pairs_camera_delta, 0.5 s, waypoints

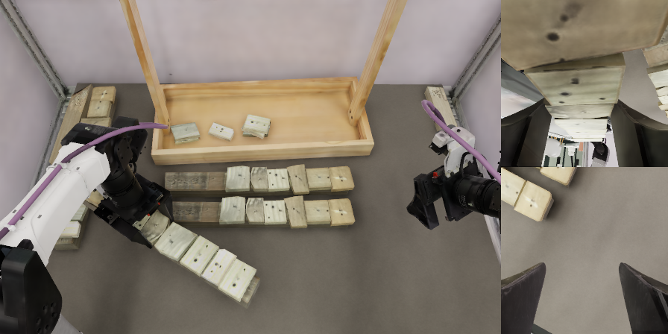R 346 59 748, -34 -15 93, 87 -43 25, 80. L -190 126 775, 9 61 79, 57 -68 46, 62. Camera 875, -1 -51 -86

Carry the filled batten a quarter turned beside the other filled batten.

R: position x=+0 y=+0 z=+0 grip=+1 | L: position x=-46 y=-41 z=+18 rotation rx=+1.5 ry=+17.0 rz=+24.1 grip=-41
